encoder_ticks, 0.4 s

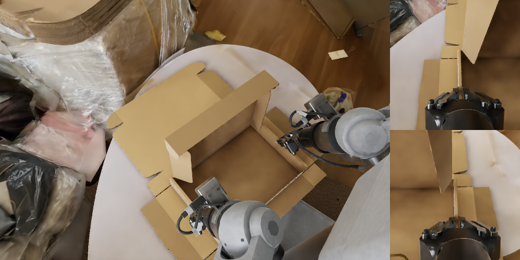R joints -93 46 -4 118 65 -11 56, 219 -241 54, 46 -12 -88, -26 -97 0, 7. L joints 45 -53 49 -111 -77 19 -64, 293 46 57, 45 -12 -88, -25 -97 0, 7. Camera 171 215 850, 28 -38 -88, -81 -59 0
989,2572,1999,3386,2784,1928,2689,7,2560,1441,2606,788,1176,2262,1321,7

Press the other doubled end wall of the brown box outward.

989,2572,1998,3386,2783,1929,2689,0,2560,1441,2606,788,1176,2262,1321,0
